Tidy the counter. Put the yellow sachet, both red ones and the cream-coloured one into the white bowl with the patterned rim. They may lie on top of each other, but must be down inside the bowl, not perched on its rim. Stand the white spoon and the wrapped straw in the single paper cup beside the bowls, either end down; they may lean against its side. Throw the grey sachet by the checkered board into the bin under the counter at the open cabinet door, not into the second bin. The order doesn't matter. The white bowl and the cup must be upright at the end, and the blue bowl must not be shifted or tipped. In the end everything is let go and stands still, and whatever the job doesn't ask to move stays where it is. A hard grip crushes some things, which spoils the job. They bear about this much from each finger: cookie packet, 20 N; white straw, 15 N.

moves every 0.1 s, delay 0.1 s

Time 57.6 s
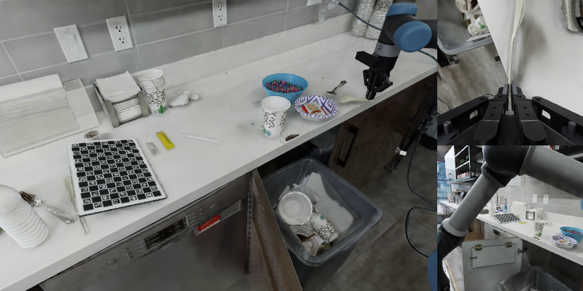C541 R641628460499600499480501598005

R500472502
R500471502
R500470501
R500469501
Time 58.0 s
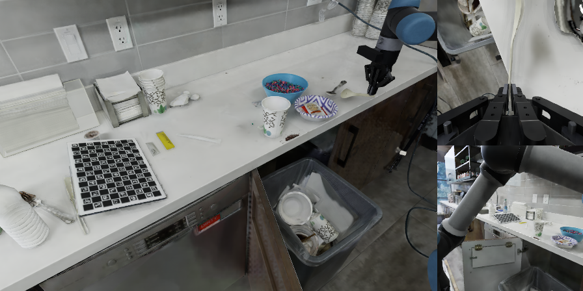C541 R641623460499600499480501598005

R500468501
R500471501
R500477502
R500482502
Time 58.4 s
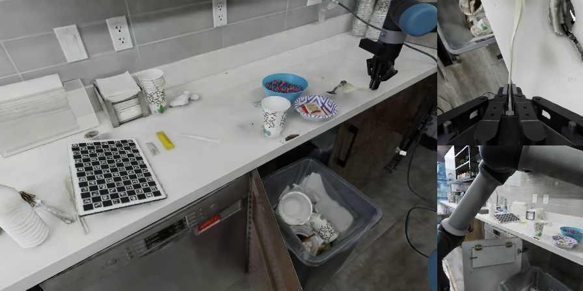C541 R641617460499600499480501598005

R500487502
R500490501
R500491501
R500492501
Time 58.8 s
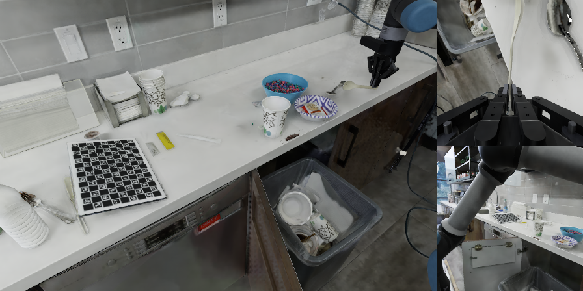C541 R641615461499600499480501598005

R500493501
R500494501
R500497501
R500499500
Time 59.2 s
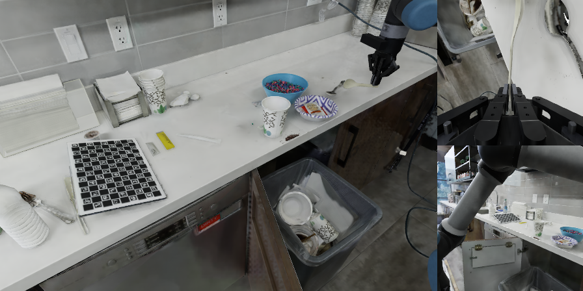C541 R641614461500600500480500598005

hold
hold
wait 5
R496501498499500499495
R487500493496501496514
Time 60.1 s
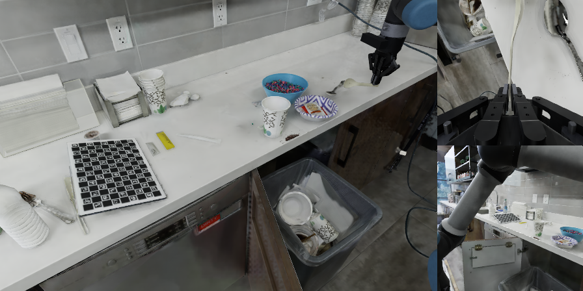C541 R641613461500600500480500598005

R472498484492502492500
R456495473488504486500
R440489462485505479500
R427481451484505472492
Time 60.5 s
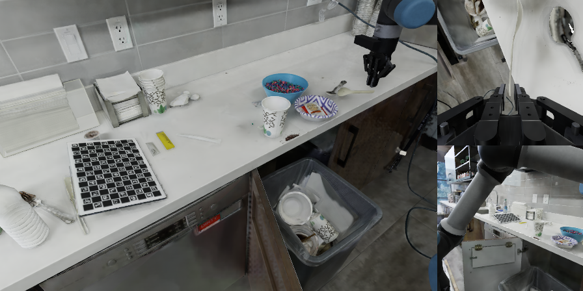C541 R635613457505600494482507598016

R418471442484504464486
R411459436488502457486
R408446434493499451486
R429453449497497461500
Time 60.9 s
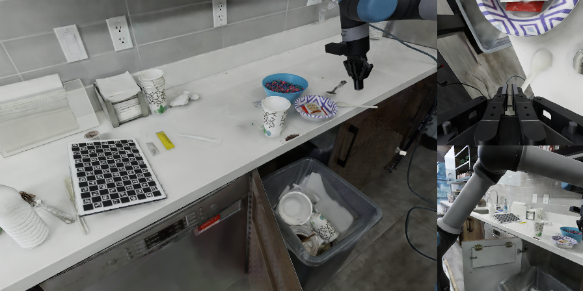C541 R616608444531593480490525596006

R428443451502493459500
R425434453507489458500
R416423453513484455500
R432436464512486464495
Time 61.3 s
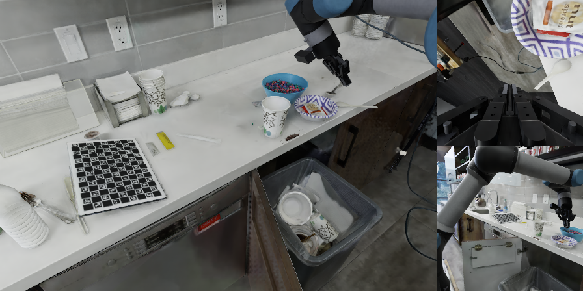C541 R597596431563576481495528596005

R426431466517482465514
R422429468520478468500
R415426468523474470500
R412426469525472473500
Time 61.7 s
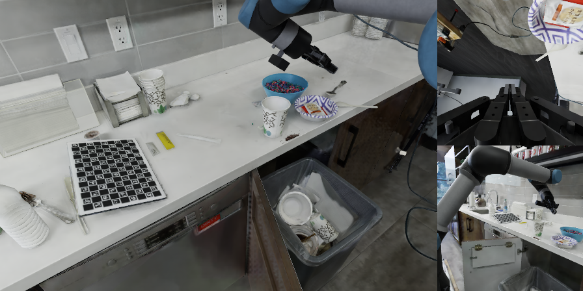C541 R577578421586551503486518597013

R415432471524472477492
R426443475521475483486
R443457481516480488486
R462471488510487493486
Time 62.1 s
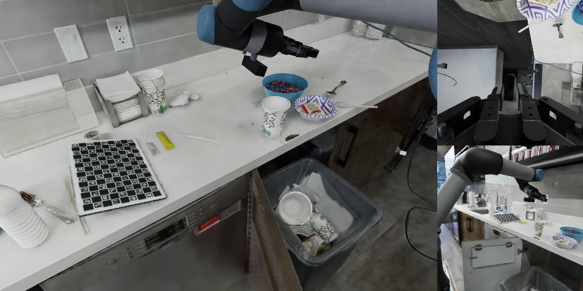C541 R560564416590533528469505595013

R478482493506492496500
R489489497503496498500
R495493499
R497496499
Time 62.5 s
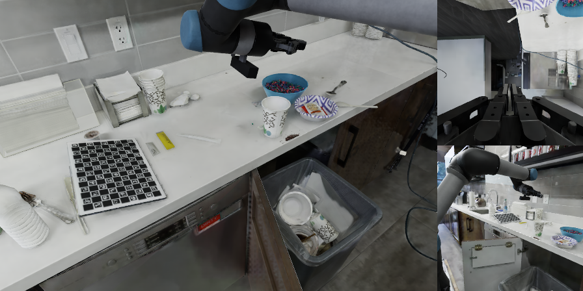C541 R553559413589526538461501592005

R499497500
R499498500
hold
hold
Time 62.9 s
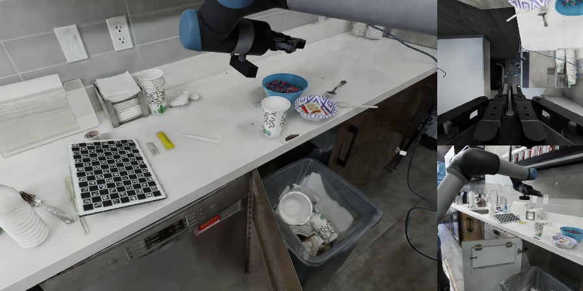C541 R552558413589526538460501592005

hold
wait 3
R505504501499502501495
R517512505498506504514
R536525509495513508500
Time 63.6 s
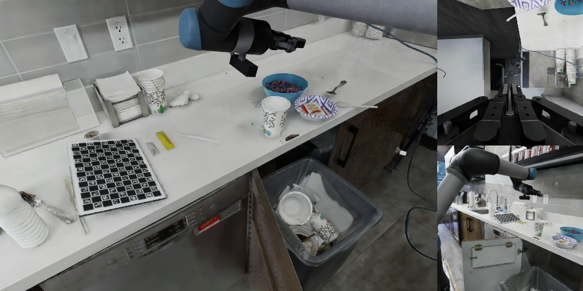C541 R552558413589526538461500592005

R558541515491521513500
R579557519487528519500
R595572522485533526492
R605585525484536534486
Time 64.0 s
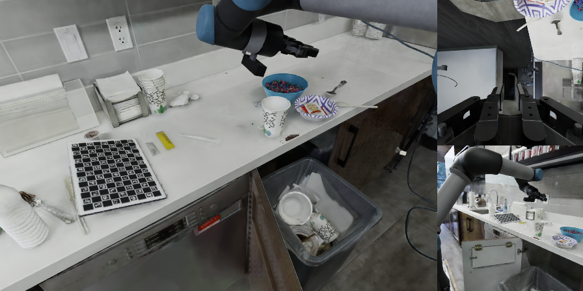C541 R564567417590536522475503597019

R583568519488528528486
R584574522490528534486
R585577527492527539500
R592583534496527546500
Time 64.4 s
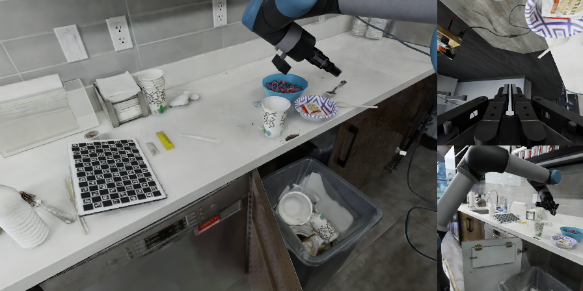C541 R586585422580559494499511599005

R574565528498521537500
R576563534502519540500
R578558539507516541495
R585555544512514543514
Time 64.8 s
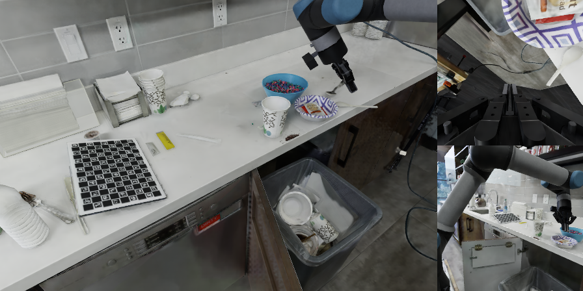C541 R606603429553582478515517598005

R589548548517511543500
R588539547520508539500
R581528542521506533500
R569518534520504526492
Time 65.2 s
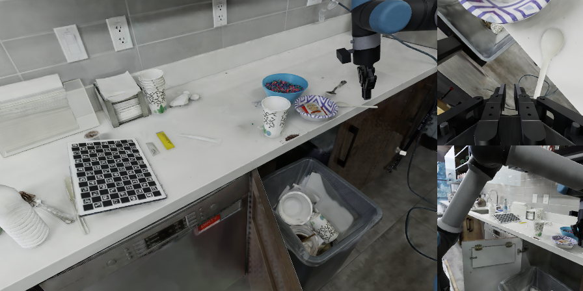C541 R628616442516598486520510597019

R552510525516502518486
R535505515511501511486
R520502508506500506486
R511500504503500503500
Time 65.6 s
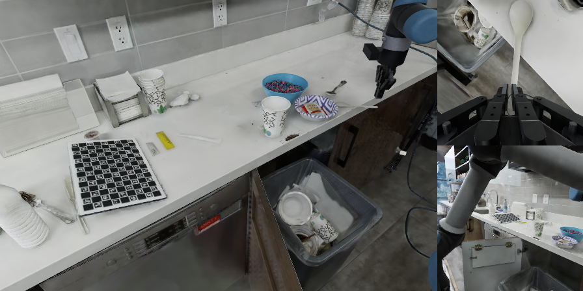C541 R640619448502600498522501598005

R505499501
R502499500
hold
hold
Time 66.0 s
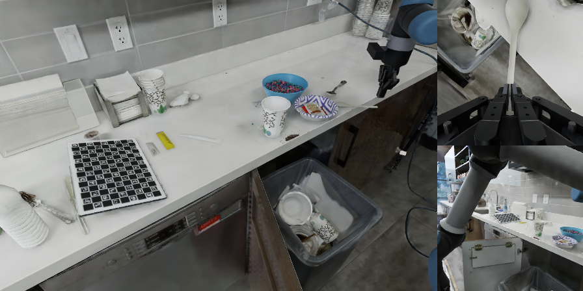C541 R642619448500600499521500598005

hold
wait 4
R497505501500502500523
R494510502500504500523
R491515503500506500523
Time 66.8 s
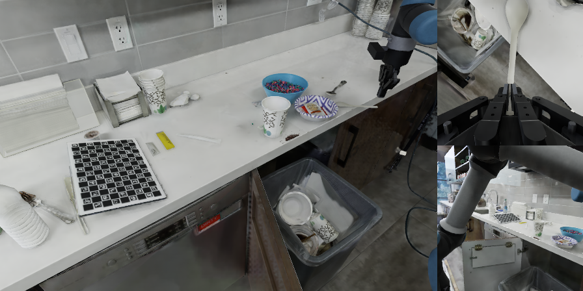C541 R641619448500600500522500598005

R488520504500508500523
R489519504500507500510
R491521503500506500500
R494523502500504500500
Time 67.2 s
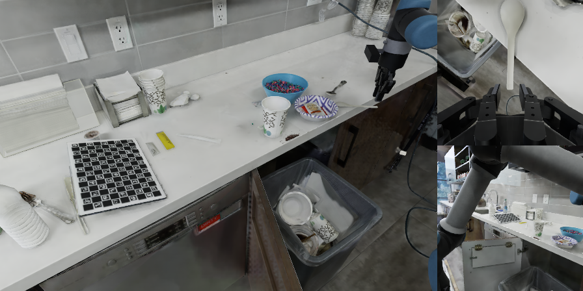C541 R639623449500600500528500596028

R496523501
R497523500
R498521500
R498520500
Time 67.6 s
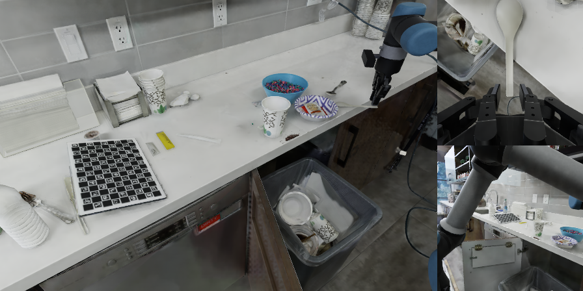C541 R638627449500600501530499596028

R499517500
R499515500
R499512500
R499511500
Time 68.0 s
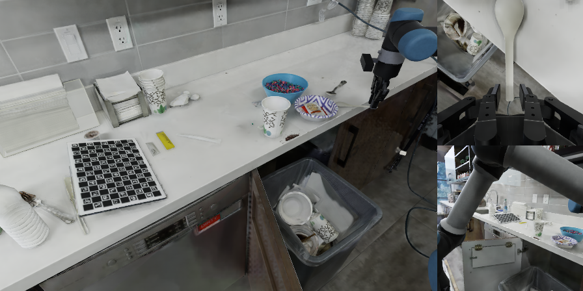C541 R638630449500600501530499596028

R499508500499500501472
R499507500499500501472
R499506500499500501472
R499505499
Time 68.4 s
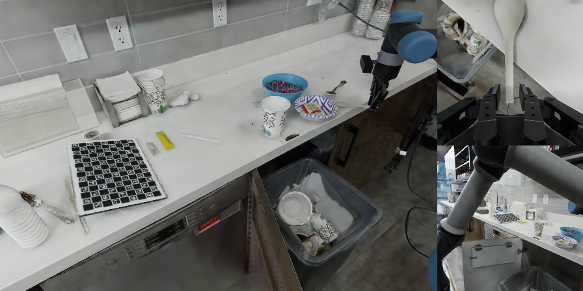C541 R638631449500600501530499596014

R500504499499500500486
R500503500499500500489
R500502500499500500489
R500501500500500500489
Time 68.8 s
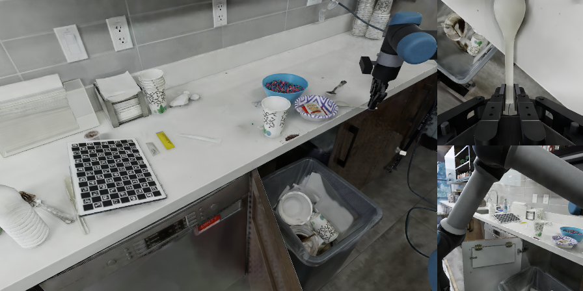C541 R638632449500600500530500596011

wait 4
R500497500
R500495500
R500489500
R500483500
R500477500
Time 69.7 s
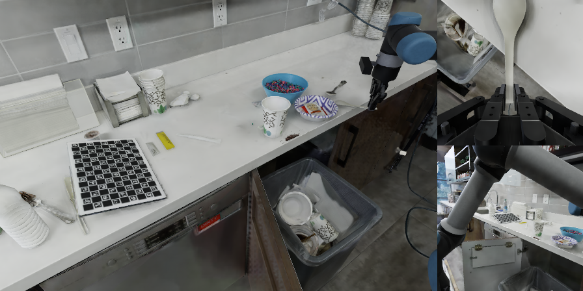C541 R638632449500600500530500596011

R497475504
R494475507
R491476511
R489477513
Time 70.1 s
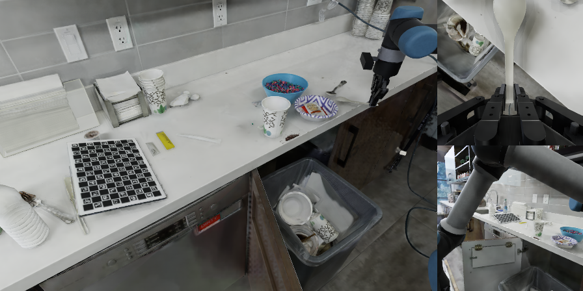C541 R637627450500600500530501596011

R488478514
R487479514
R489483512
R489484512
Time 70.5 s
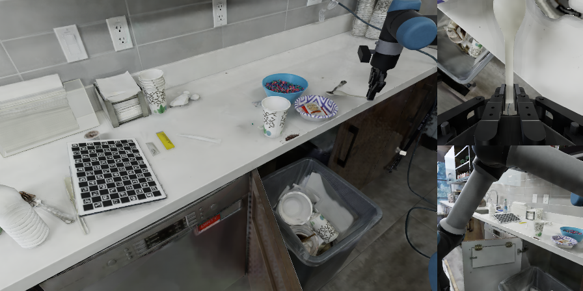C541 R635623452500600500530500596011

R489484512
R488484513
R487483514
R487483514
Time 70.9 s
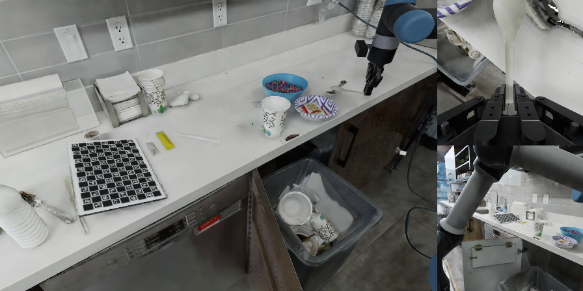C541 R633619455500600500530500596011

R486482515
R489485512
R492489509
R495493506
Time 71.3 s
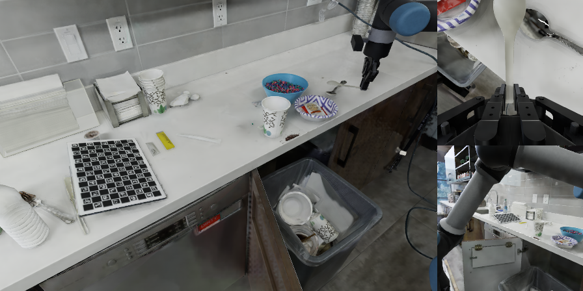C541 R629615459500600500530500596011

R497496503
R498497502
R499498501
hold
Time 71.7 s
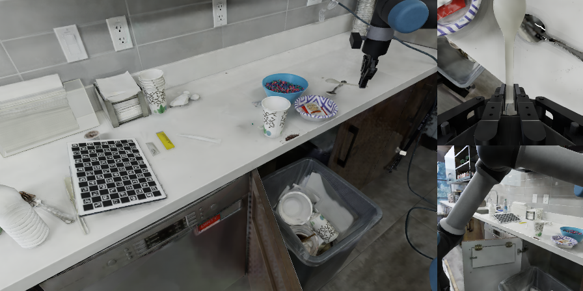C541 R629614459500600500530500596011

hold
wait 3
R497500498499500499490
R489499493496499496490
R477496486492499491490
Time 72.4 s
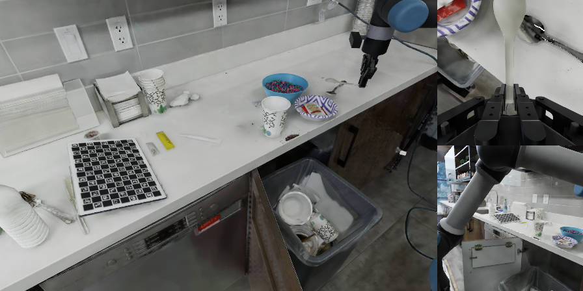C541 R628614459500600500530500596011

R462490477488498485490
R448483467485496479490
R437473458483494472490
R428462450482491466490
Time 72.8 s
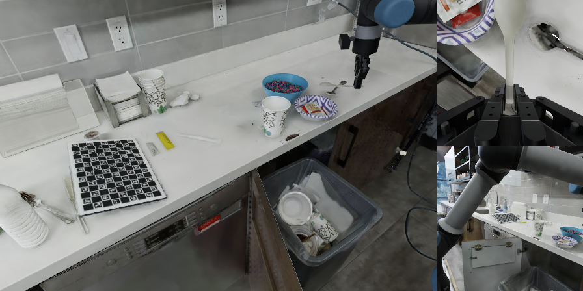C541 R619612453513599489528507596011

R422450445484488460490
R418437443487484455490
R415425443491480452490
R434438457495483462490
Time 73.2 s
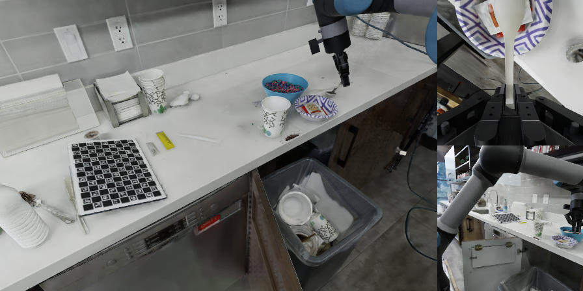C541 R602602442541589480523512597011

R433431461499480462490
R430426464502477463490
R423419465505473462490
R417415466508470463490
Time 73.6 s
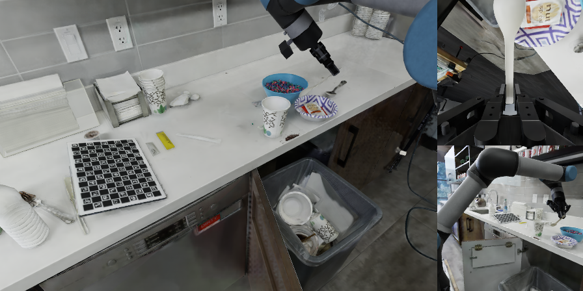C541 R585585431571569487510509599011

R417417469510469466490
R422425472510470471490
R432437477509474477490
R448453483507480483490
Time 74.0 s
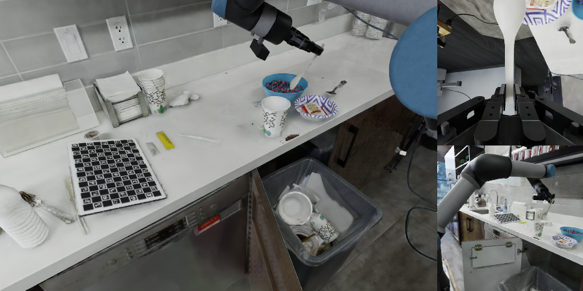C541 R564563423589543513484502599011

R465470489505487489490
R479483494503492494490
R489491497501496497490
R495496499
